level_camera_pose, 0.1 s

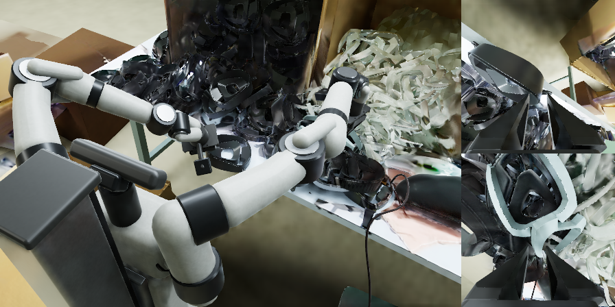R 321 730 821, -3 100 3, 74 0 67, 30. L -74 795 827, 17 89 43, -97 22 -8, 30. Camera 843, 0 70 71, 100 0 0
R580683455497600503574500567030 L481699457517589543403522492030

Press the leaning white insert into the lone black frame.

R579683456496600504574500568031 L481700458517589543403522492032
